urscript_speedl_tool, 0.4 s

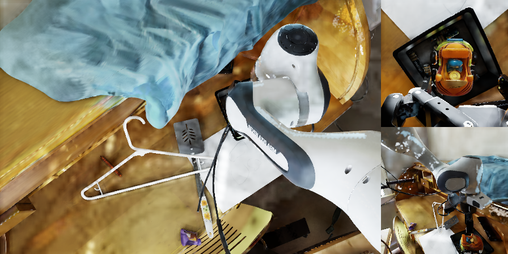R 173 821 266, -2 100 0, -99 -2 13, 81. Camera 968, 0 97 23, 100 0 0

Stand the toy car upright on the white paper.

speedl(in_tool([-0.003, 0.004, 0.014, 0.01, 0.00, 0.00]), a=5)
rq_move(0)
